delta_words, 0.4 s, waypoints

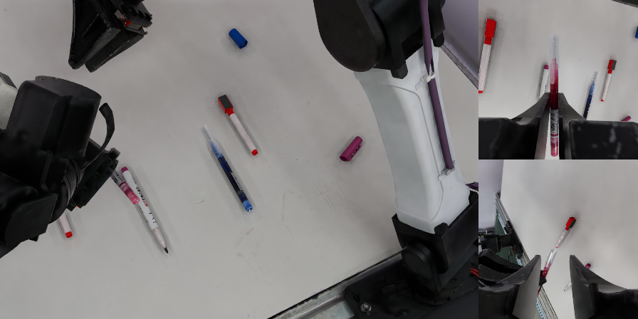R -188 561 487, -78 52 -35, 27 78 56, 33. L -164 596 357, -10 69 72, 65 -50 57, 9. Camera 703, 0 86 52, 100 0 0

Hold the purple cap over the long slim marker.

R right 74 down 14 near 29 tipaway 9 ccw 21 tipright 6 open 1 L left 58 down 1 near 2 tipnear 3 cw 1 tipleft 11 close 9
